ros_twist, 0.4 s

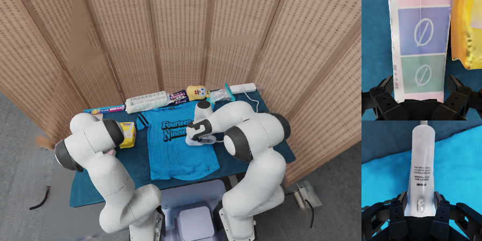R 453 -99 77, -2 1 -100, -98 19 2, 44. L 425 499 36, -1 -1 -100, -12 -99 1, 85. Camera -163 42 1186, 56 -2 -83, -7 -100 -2

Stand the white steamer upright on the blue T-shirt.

right_twist: {linear: {x: 0.000, y: 0.000, z: 0.001}, angular: {x: 0.01, y: 0.01, z: 0.00}}
right_gripper: {position: 0.068}
left_twist: {linear: {x: -0.001, y: 0.001, z: 0.001}, angular: {x: 0.00, y: 0.00, z: 0.00}}
left_gripper: {position: 0.085}
